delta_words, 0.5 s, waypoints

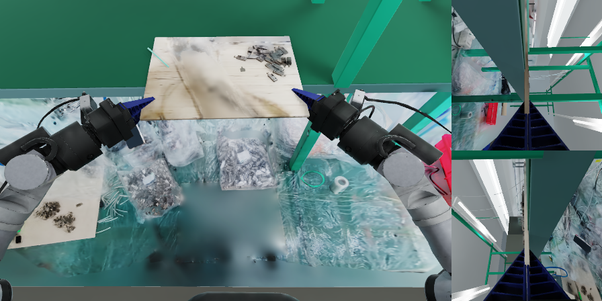R 181 469 440, -61 0 79, 0 100 0, 3. L -177 470 407, 70 0 71, 0 -100 0, 3. Camera 984, 1 87 50, 100 -1 0

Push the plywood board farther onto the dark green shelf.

R left 1 near 1 ccw 1 open 19 L right 1 near 1 tipaway 0 open 19
